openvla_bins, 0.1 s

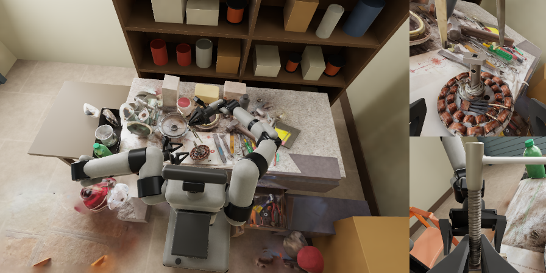R -75 -67 1126, -83 55 -14, -45 -48 76, 9. L -112 70 1180, 90 -29 34, 44 48 -76, 89. Camera 1178, 2 -48 -88

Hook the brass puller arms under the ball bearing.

126 133 130 127 127 131 0 128 128 128 128 128 128 255
